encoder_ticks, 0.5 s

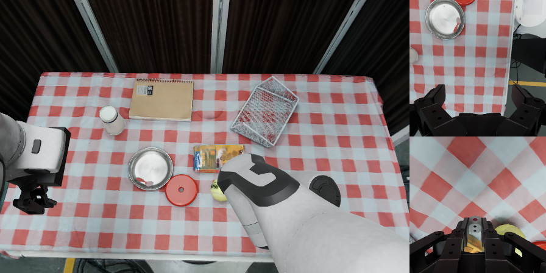R joints -24 -4 43 -164 80 171 37, 359 -189 74, 24 19 -95, -64 77 0, 16. L joints 0 -41 0 -153 0 112 45, 332 253 310, 1 0 -100, -100 1 -1, 85. Camera 171 -43 896, 40 -1 -92, -1 -100 0
1780,1998,2540,177,2956,3996,2466,16,2052,1584,2050,310,2051,3327,2566,85

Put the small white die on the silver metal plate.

1775,1965,2538,163,2918,3968,2506,0,2052,1584,2050,310,2051,3327,2566,85
